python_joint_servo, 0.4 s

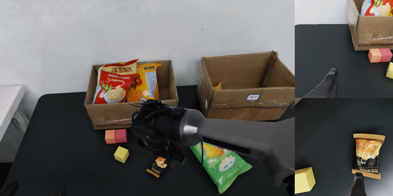R joints 55 124 -93 -17 62 100, 297 21 126, 21 -11 -97, -61 -79 -4, 58. L joints 0 -1 2 -10 23 7, 174 282 222, 93 -8 -35, -7 -100 4, 100. Camera 21 44 656, 67 2 -74, -1 -100 -4
right.servo_j([0.965, 2.164, -1.619, -0.290, 1.083, 1.744])
right.gripper.move(0.058)
left.servo_j([0.001, -0.023, 0.031, -0.168, 0.402, 0.129])
left.gripper.move(0.100)

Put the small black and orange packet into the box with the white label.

right.servo_j([1.003, 2.255, -1.690, -0.314, 1.132, 1.828])
